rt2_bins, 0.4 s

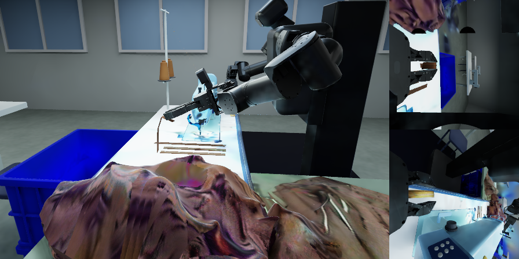R 194 -409 69, -10 70 -71, 99 14 0, 49. L 464 249 176, 91 -5 -40, -6 -100 0, 24. Camera 266 1211 446, 10 -94 -32, -99 -10 0

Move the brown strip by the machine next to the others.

0 128 128 128 128 128 128 139 83 131 103 130 148 137 230
